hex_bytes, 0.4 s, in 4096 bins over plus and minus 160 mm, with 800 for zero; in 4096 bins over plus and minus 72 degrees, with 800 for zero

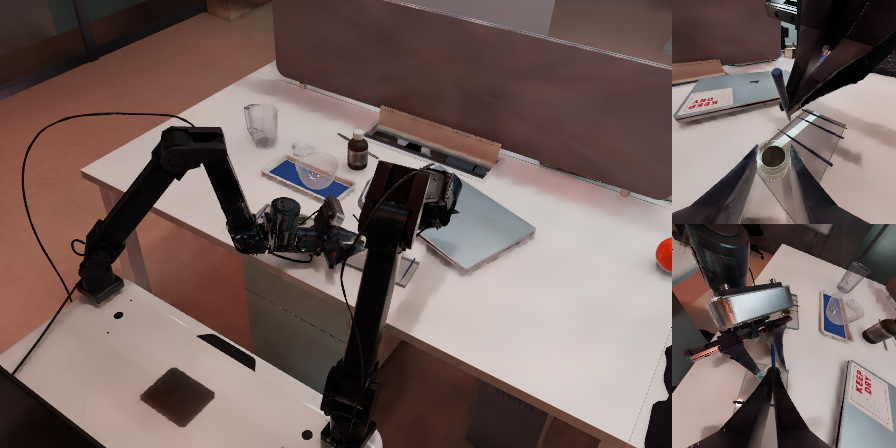R 65 843 1034, -72 52 45, 38 -24 89, 3. L 49 904 1049, 96 21 19, 20 0 -98, 35. Camera 940, 0 63 78, 100 0 0

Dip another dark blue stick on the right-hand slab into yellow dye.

8228228736F78BA955FFF8037FE7FA7FE7FA7FBB41
